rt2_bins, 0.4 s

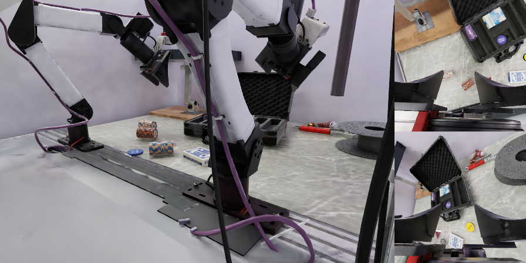R 341 -243 221, 90 21 -39, 0 -87 -49, 87. L 284 201 196, 72 -22 -65, -30 -96 -1, 87. Camera -373 -551 264, 73 64 -26, 66 -75 -1

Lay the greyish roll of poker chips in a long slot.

0 102 158 113 108 144 157 0 126 147 103 133 157 149 0
